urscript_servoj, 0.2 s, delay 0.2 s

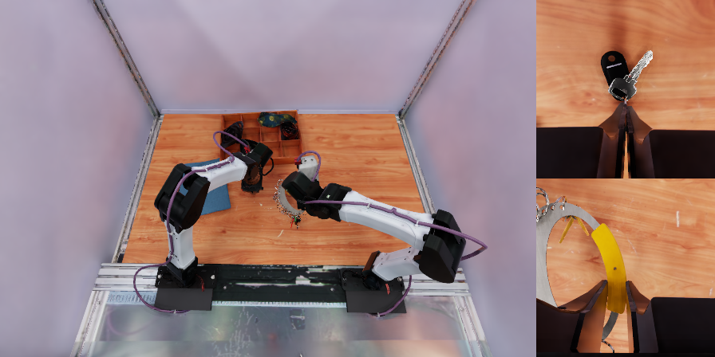R joints 56 79 58 -37 34 35, 237 -86 142, 70 6 -71, 16 -98 7, 18. L joints -35 110 72 -35 -11 -30, 320 96 25, 34 -1 -94, -5 -100 -1, 2. Camera -167 19 944, 51 2 -86, 1 -100 -1
servoj([0.9814, 1.3717, 1.0129, -0.6506, 0.5874, 0.6102]) # right
rq_move(203) # right
servoj([-0.6137, 1.9146, 1.2584, -0.6111, -0.1968, -0.5314]) # left
rq_move(250) # left

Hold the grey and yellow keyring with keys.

rq_move(255) # right
servoj([-0.6106, 1.9076, 1.2564, -0.6358, -0.1882, -0.5311]) # left
rq_move(255) # left
